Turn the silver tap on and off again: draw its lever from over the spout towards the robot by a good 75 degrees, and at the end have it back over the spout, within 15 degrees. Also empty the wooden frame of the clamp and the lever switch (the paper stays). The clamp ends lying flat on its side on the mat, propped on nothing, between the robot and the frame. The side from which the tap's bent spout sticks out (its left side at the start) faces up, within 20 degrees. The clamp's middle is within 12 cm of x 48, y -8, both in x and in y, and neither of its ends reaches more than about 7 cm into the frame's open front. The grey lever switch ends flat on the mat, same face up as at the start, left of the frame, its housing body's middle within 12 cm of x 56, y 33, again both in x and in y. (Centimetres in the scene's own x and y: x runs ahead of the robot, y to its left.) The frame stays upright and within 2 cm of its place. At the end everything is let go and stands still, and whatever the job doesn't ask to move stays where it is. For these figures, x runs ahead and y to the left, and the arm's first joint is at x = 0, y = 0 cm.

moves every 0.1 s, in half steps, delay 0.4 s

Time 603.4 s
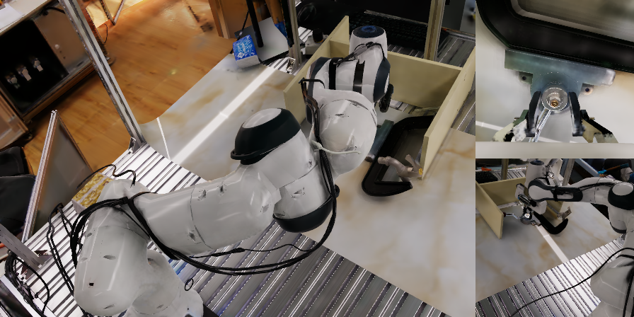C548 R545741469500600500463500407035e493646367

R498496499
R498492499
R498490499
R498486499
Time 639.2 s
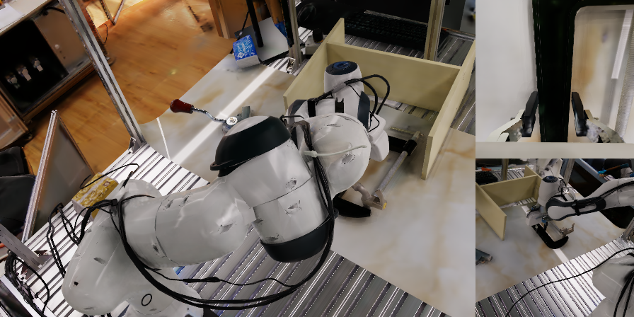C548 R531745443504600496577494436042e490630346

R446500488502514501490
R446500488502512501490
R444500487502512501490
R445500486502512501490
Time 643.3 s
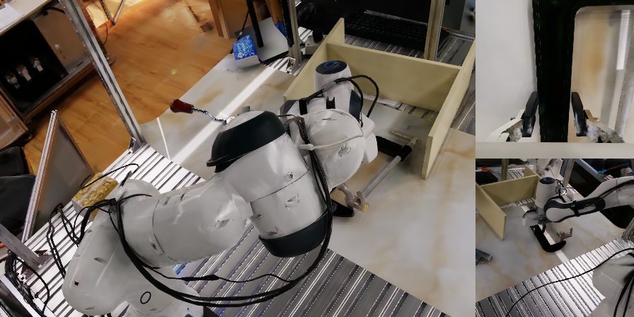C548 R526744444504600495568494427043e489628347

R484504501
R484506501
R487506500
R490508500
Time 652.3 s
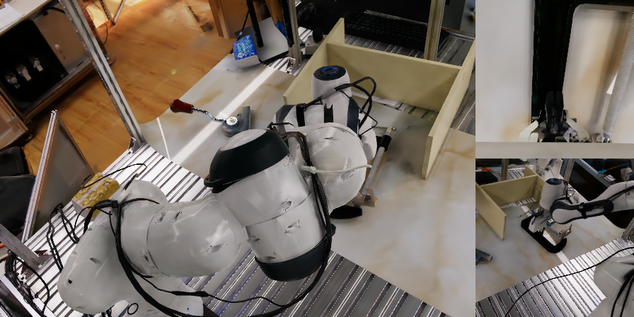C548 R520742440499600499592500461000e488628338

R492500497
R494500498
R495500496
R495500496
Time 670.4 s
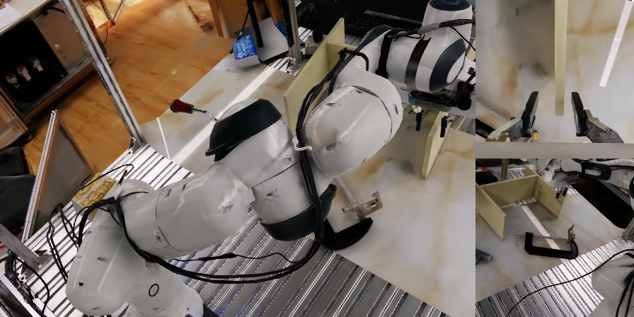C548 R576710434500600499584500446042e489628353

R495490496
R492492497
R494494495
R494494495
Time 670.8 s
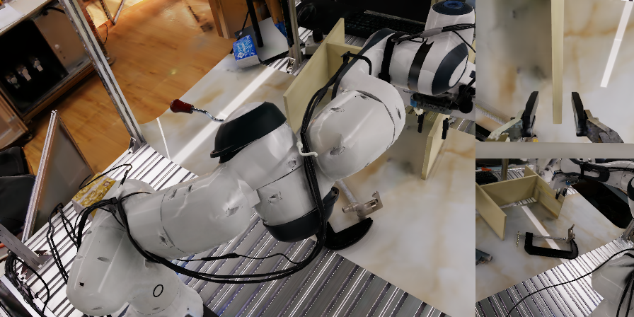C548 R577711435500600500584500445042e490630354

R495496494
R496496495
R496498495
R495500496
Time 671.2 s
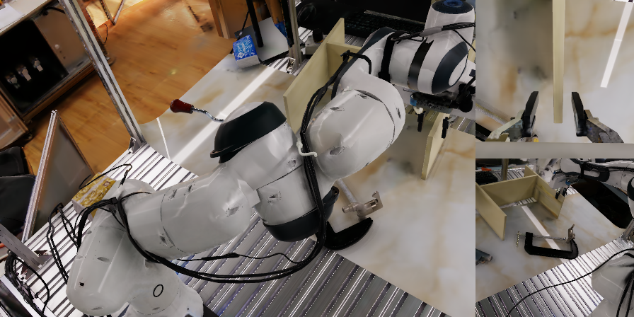C548 R577711435500600500584500445042e490630354

R495502496
R497502498
R498502496
R501502496
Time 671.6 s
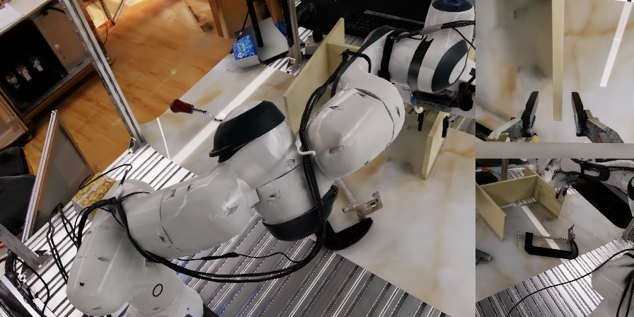C548 R577710435500600499584500445042e490629354

R501502496
hold
hold
hold
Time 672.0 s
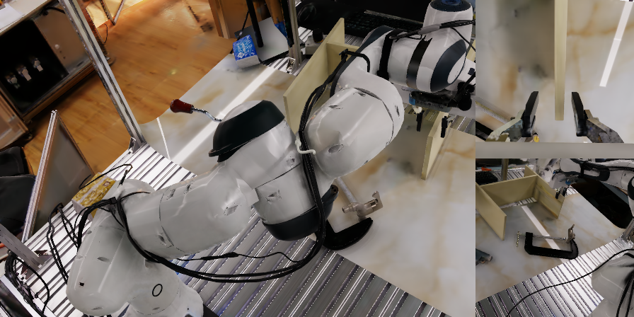C548 R576710434500600499584500446042e489629354

hold
hold
R494500508501502498500
R489500511501504498500
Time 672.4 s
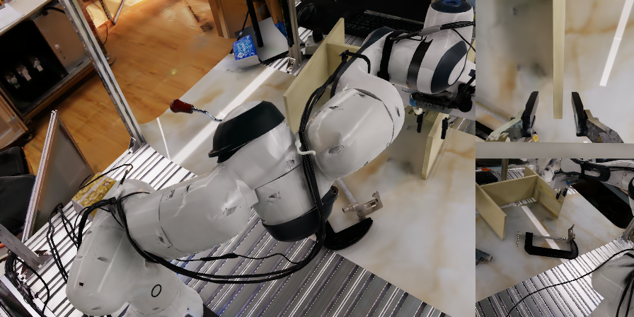C548 R576710434500600499584500446042e489629354

R481500515501506498500
R476500514500508500500
R483498509
R484498508
R481500511502504501500
R479500514502506501500
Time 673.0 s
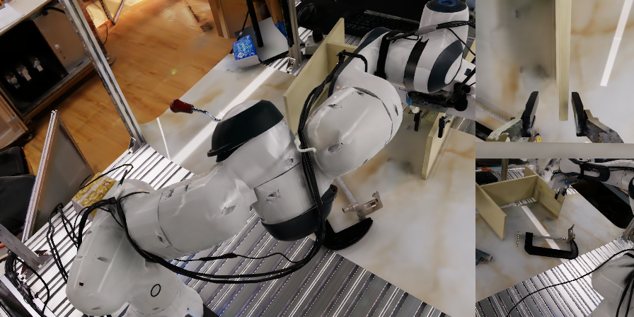C548 R574710436500600499583499444043e489628354

R477500517502506501500
R474500520
R477500520
R480502520503502502500
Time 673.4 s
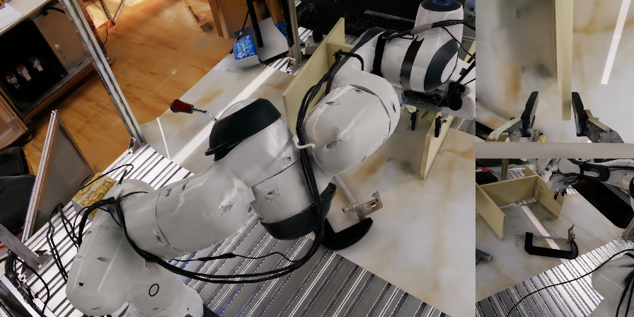C548 R573710436501600498581498441043e489627353

R483502519
R484502518
R487502517
R487502517
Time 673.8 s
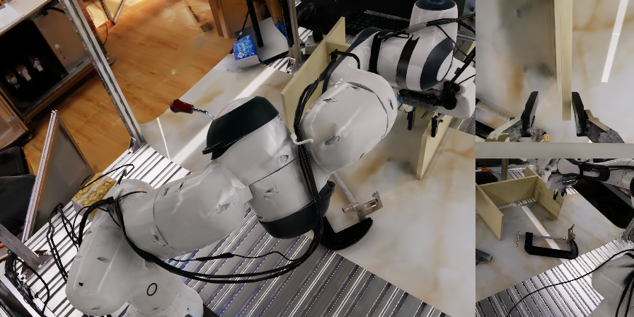C548 R571710436501600497580497440043e488626353

R487502517
R487502517
R488502516
R489502514
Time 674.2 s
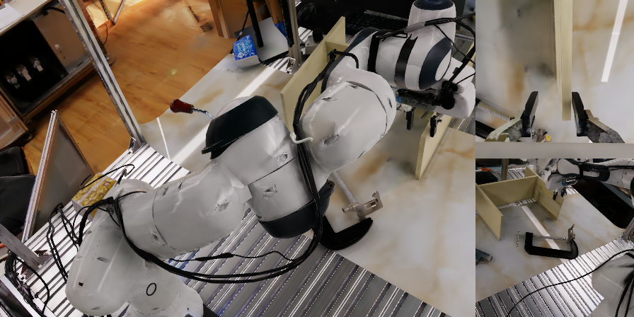C548 R571710437501600497580497440043e488626353

R491502511
R495500509
R498500506
R499500504
hold
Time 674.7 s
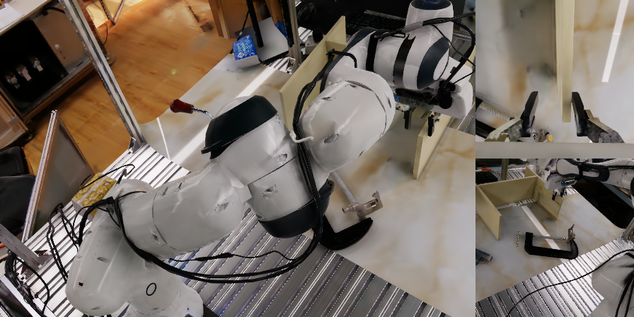C548 R569710438501600498580498440044e488625353

hold
hold
hold
hold
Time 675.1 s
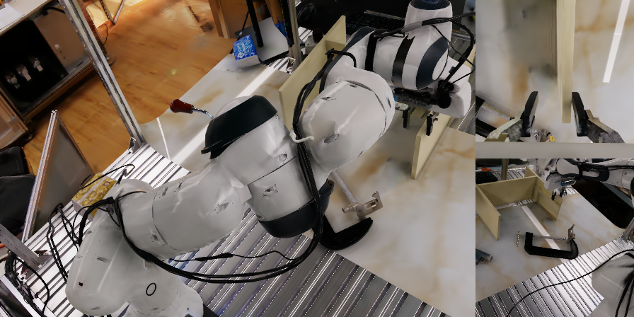C548 R569710438501600498580499440044e488625353

R510490493500500500510
R521478486500500500510
R523446480500500500512
R525416471498500499507
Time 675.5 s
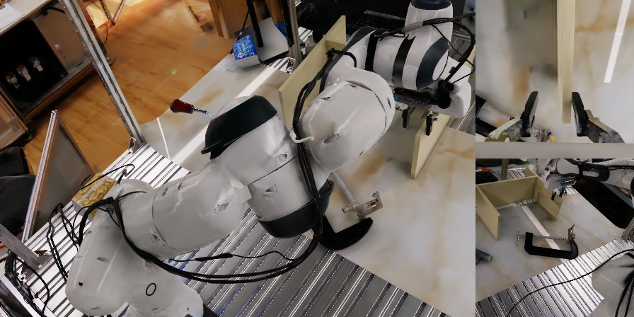C548 R569710438500600499580499439044e488625353

R517388452496500499510
R510370437494498498507
R499384413491498498508
R491408394490498497505
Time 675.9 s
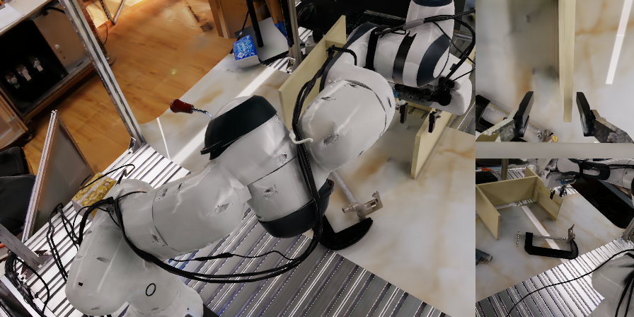C548 R570706440500600502579502439059e487624352

R484434384488498496500
R476458380487496497505
R474470386487496497505
R476478400487496497500
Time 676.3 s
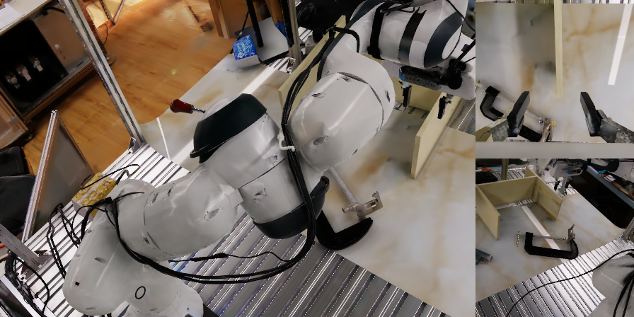C548 R570689434499600505578504438070e484619348

R480480414488498496500
R485482428489498494500
R490484441489498494500
R493486447489496494500
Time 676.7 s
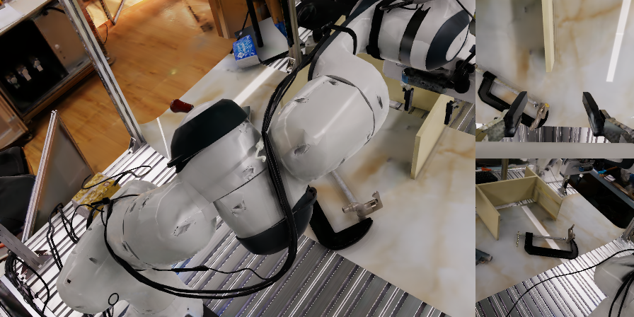C548 R567683421498600504579504438074e480613339

R496488449491496495500
R498488450491498495500
R499486452491498495500
R499486452491498495500
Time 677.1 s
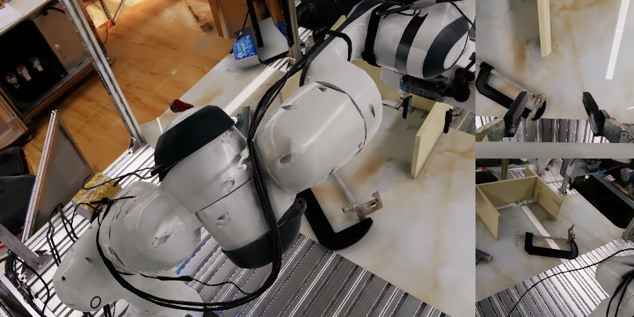C548 R565682416498600503579503438074e476610334

R499486452489498494500
R500488457489498494500
R502490461489498494500
R503490467491498495500
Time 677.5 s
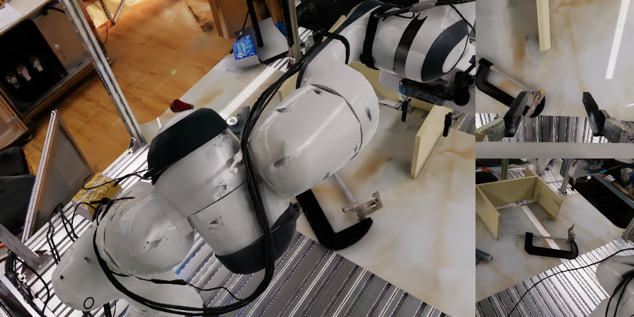C548 R564681413498600504579504438074e475609332

R504492468491498495500
R506492472491498495500
R504494478492500497500
R504498488
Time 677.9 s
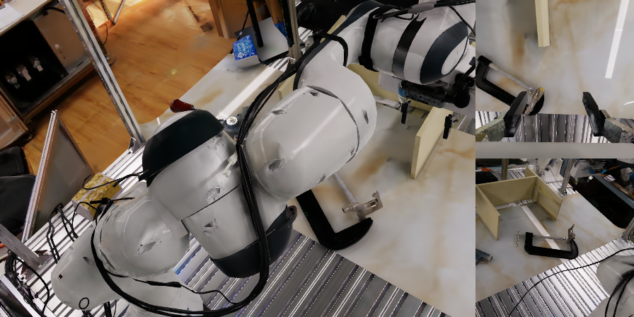C548 R563680411498600503579503439074e474608331

R502500497
hold
R502502504
R502502507
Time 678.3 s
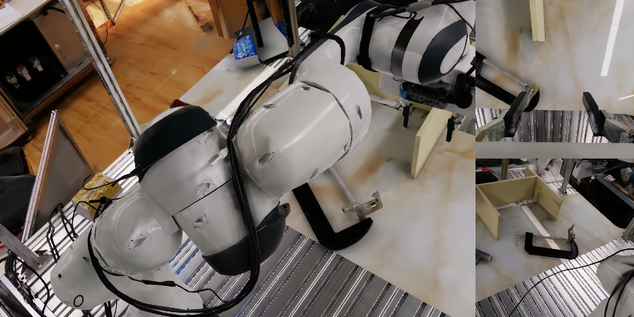C548 R564679407500600499579500439074e472606331

R502502507
R502502507
R502502507
R502502507
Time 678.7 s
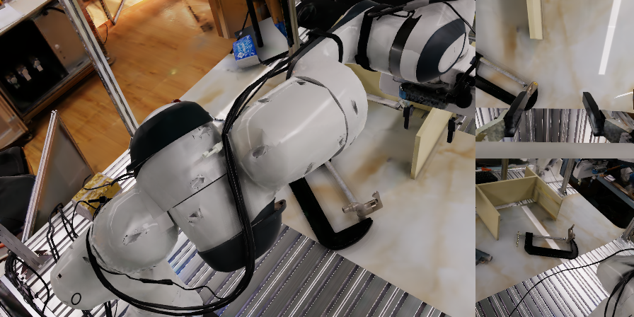C548 R564679407501600498579499439074e471605332

R502502504
R502500504
R503500502
R503500502
R503500502
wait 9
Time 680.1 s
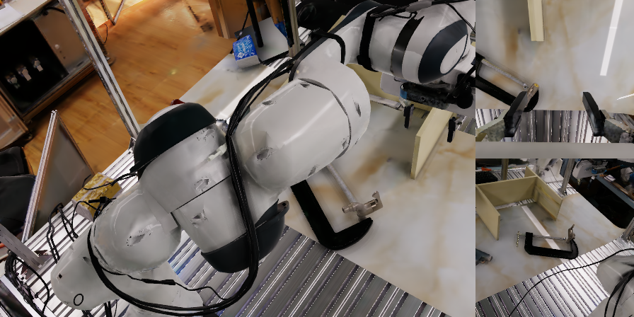C548 R564679408500600500579500439074e472606332

done
